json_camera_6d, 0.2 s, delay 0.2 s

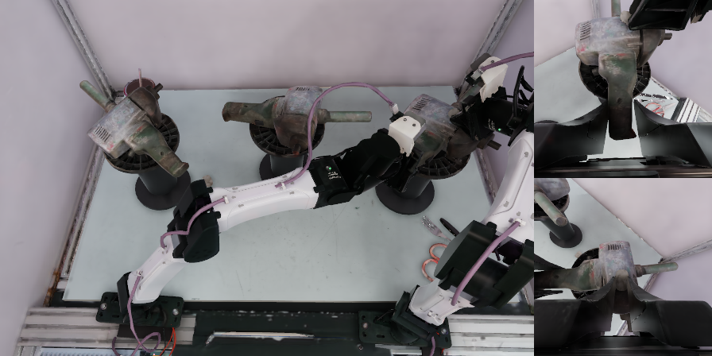R 405 -135 824, -42 -43 80, 77 -63 6, 24. L 300 -33 852, 77 -34 54, 63 57 -53, 47. Camera 967, -4 -52 -85
{"right": {"position": [0.405, -0.135, 0.824], "rotation": [-0.481, -0.646, -0.592, 0.772, -0.633, 0.064], "gripper": 0.024}, "left": {"position": [0.300, -0.033, 0.852], "rotation": [0.125, -0.749, -0.651, 0.627, 0.568, -0.533], "gripper": 0.047}}

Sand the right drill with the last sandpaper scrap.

{"right": {"position": [0.418, -0.121, 0.823], "rotation": [-0.436, -0.698, -0.568, 0.808, -0.582, 0.095], "gripper": 0.000}, "left": {"position": [0.298, -0.034, 0.853], "rotation": [0.134, -0.747, -0.651, 0.629, 0.572, -0.527], "gripper": 0.001}}
